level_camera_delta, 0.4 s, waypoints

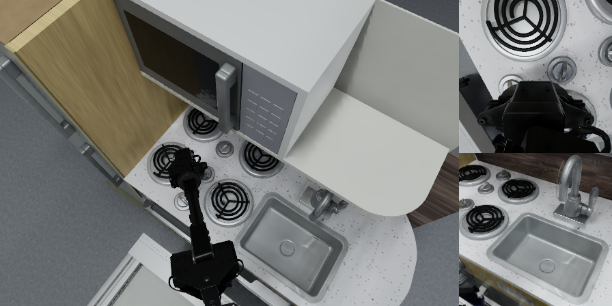R -104 809 282, -1 100 2, 83 0 56, 34. Camera 877, 0 91 41, 100 0 0

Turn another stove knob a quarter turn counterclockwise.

R525514531499518500501
